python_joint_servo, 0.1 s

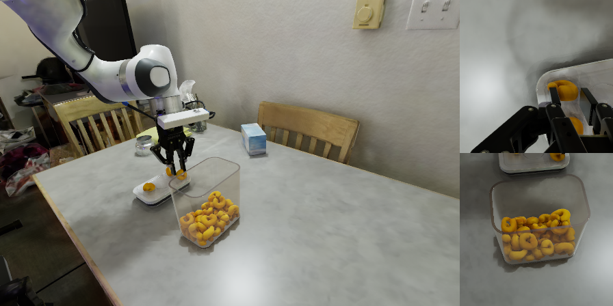R joints 12 39 4 -98 -13 129 -59, 620 141 67, -9 -18 -98, -99 14 7, 28. Camera 273 -428 451, 63 62 -46, 68 -73 -6
arm.servo_j([0.214, 0.685, 0.061, -1.711, -0.232, 2.251, -1.037])
arm.gripper.move(0.028)

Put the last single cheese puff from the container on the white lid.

arm.servo_j([0.211, 0.650, 0.065, -1.727, -0.230, 2.232, -1.049])
